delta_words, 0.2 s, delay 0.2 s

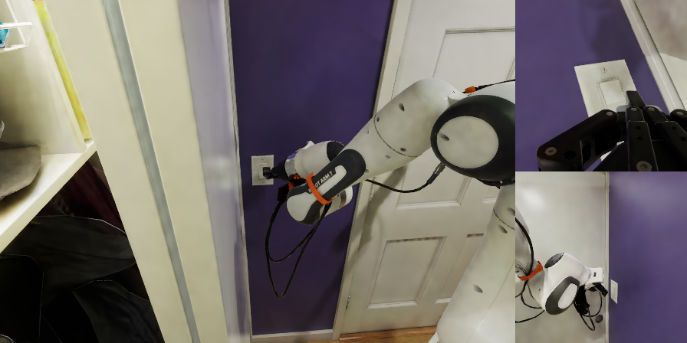R 26 518 838, -46 58 67, -89 -30 -35, 0. Camera 603, -1 51 86, 100 3 0

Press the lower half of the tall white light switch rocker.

R right 1 down 1 away 3 tipaway 0 open 1
